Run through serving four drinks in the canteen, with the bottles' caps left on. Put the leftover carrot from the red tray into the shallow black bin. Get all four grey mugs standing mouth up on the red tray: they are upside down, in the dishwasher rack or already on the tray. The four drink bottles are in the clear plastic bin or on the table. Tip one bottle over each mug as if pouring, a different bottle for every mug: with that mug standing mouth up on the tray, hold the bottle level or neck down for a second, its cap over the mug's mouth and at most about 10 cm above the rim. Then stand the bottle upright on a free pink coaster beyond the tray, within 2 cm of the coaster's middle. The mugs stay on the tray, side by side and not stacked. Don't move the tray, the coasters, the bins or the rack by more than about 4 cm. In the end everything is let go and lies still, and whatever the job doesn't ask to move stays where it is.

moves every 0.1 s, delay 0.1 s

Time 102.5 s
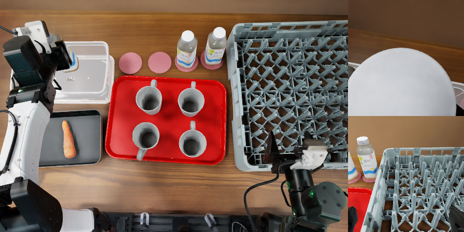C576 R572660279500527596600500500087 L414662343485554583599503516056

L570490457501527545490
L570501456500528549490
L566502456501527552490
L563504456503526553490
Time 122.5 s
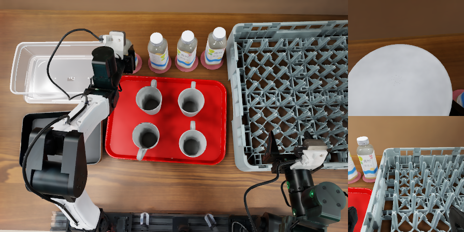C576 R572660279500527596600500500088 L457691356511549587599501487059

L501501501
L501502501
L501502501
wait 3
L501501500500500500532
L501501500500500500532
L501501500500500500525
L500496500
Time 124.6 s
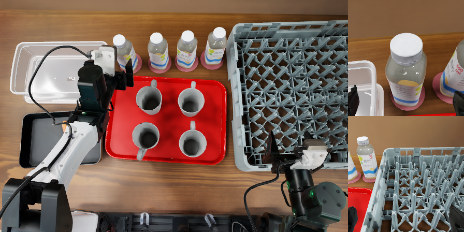C576 R572660279500527596600500500088 L454677335511547588599501487089

L476479420507495500500
L476479420508496500500
L478480423508497500500
L479483426508497500500
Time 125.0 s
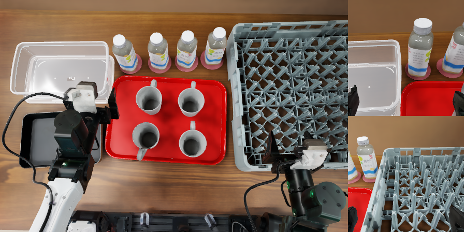C576 R572660279500527596600500500088 L445669308506541591600500493089

L483486433508499500500
L486488439508500501500
L493493456507502502500
L499496470505504502500
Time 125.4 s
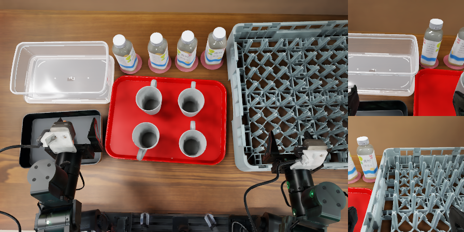C576 R572660279500527596600500500088 L435663286499532595600499501089

L504503485502505502500
L506506494500505501500
L506507498500504501500
L503508498499503501500
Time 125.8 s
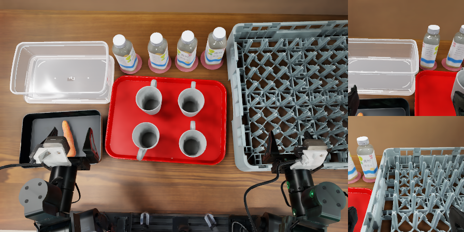C576 R572660279500527596600500500088 L435660280501528596600499499089

L502508498
L502507498
L502505499
L501503499
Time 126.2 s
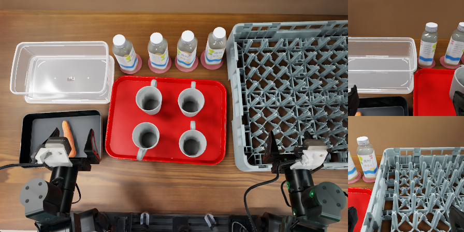C576 R572660279500527596600500500088 L436662280503529596600499498089

hold
hold
hold
hold
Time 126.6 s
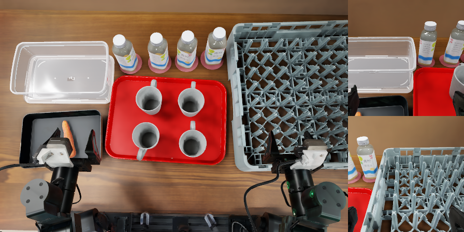C576 R572660279500527596600500500088 L436662280503529596600500497089

hold
hold
hold
hold
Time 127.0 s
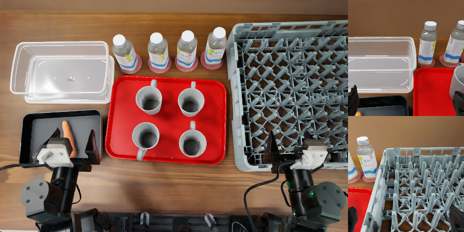C576 R572660279500527596600500500088 L436662280503529596600500497089

hold
hold
hold
hold
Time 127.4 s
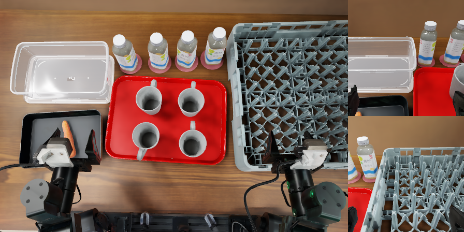C576 R572660279500527596600500500088 L436662280503529596600500497089

hold
hold
hold
hold
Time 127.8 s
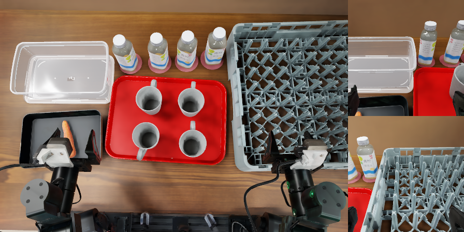C576 R572660279500527596600500500088 L436662280503529596600500497089

done
